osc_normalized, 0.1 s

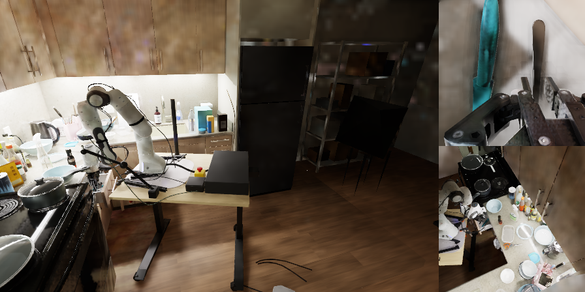R 311 190 -105, 4 1 -100, -90 44 -3, 23. Camera -669 1399 792, 8 -92 -39, -100 -9 0

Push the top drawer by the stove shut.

[-0.005, -0.004, 0.090, 0.000, 0.003, -0.020, 0.52]
